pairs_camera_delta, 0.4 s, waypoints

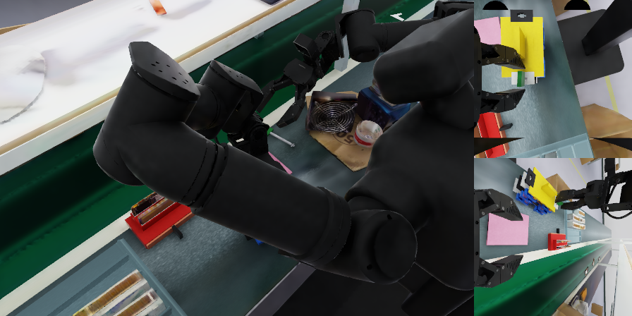R 86 -110 1017, -61 79 6, -68 -56 47, 75. L 23 117 868, 4 71 71, -89 35 -30, 44. Camera 862, 0 -64 -77

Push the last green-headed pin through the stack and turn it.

R: rotation rx=+0.0 ry=-0.1 rz=+0.0 grip=-1 | L: position x=+0 y=-6 z=-6 rotation rx=+0.0 ry=+0.1 rz=+0.1 grip=+1
